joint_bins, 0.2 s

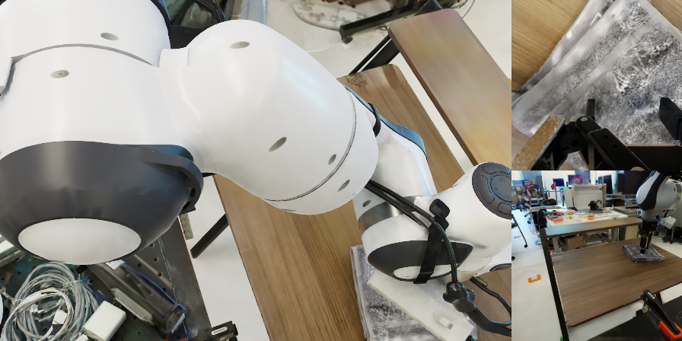R joints -13 55 3 -92 -2 145 -44, 655 -122 29, -2 2 -100, -56 83 3, 64. Camera 337 -319 862, 15 50 -85, 96 -29 0

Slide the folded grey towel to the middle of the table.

128 128 128 128 128 128 127 186
